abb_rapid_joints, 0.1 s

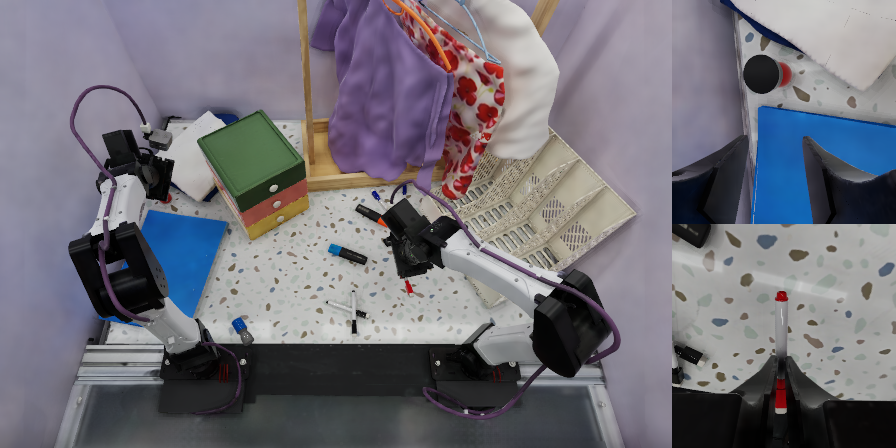R joints 39 77 51 -47 9 25, 199 -152 86, 32 7 -95, 22 -97 0, 8. L joints 21 96 72 -26 3 30, 399 470 136, 62 18 -76, -7 -96 -28, 46. Camera -167 11 968, 49 0 -87, 0 -100 0
T_ROB_R: MoveAbsJ [39.4,77.2,51.4,-47.0,8.8,25.5], vmax, fine, tool0;
T_ROB_R: g_MoveTo 8.4;
T_ROB_L: MoveAbsJ [21.2,95.6,71.9,-26.0,3.1,30.1], vmax, fine, tool0;
T_ROB_L: g_MoveTo 46.0;

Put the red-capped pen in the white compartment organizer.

T_ROB_R: MoveAbsJ [32.5,70.9,45.5,-44.8,6.2,16.3], vmax, fine, tool0;
T_ROB_R: g_MoveTo 0.0;
T_ROB_L: MoveAbsJ [20.1,90.5,66.2,-21.8,5.2,37.3], vmax, fine, tool0;
T_ROB_L: g_MoveTo 45.6;
